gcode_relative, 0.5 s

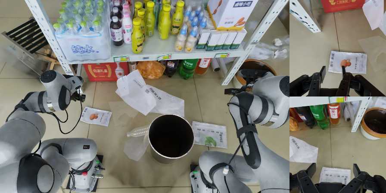R 348 -422 399, 49 -1 -87, 0 -100 1, 90. L 332 449 209, 24 -1 -97, -4 -100 0, 43. Camera -173 11 1138, 52 3 -85, 9 -100 2

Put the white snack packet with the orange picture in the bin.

T2 G91 G1 X-7.0 Y20.7 Z-102.3 A-0.3 B8.6 C-1.6 S43.9
